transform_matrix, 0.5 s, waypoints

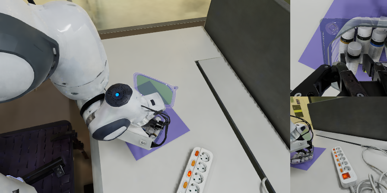R 490 186 49, 35 19 -92, -75 65 -15, 31. Camera 358 -225 779, 15 60 -78, 97 -24 0
matrix: -0.568 -0.746 0.347 0.490 -0.737 0.649 0.188 0.186 -0.366 -0.149 -0.919 0.049; gripper: 0.031

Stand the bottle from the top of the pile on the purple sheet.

matrix: -0.560 -0.752 0.348 0.491 -0.741 0.642 0.195 0.187 -0.371 -0.149 -0.917 0.046
